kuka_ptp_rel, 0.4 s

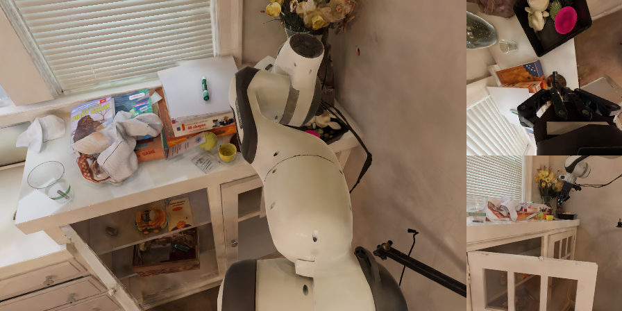R joints -31 32 -6 -70 14 125 -101, 683 -451 138, 39 -11 -91, -79 47 -40, 13. Camera 168 -11 754, 55 -34 -76, -53 -85 -1

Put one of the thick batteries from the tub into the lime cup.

PTP_REL {A1 -2.37, A2 -3.44, A3 4.71, A4 -9.11, A5 15.46, A6 -1.17, A7 10.95}
GRIP(0.4)
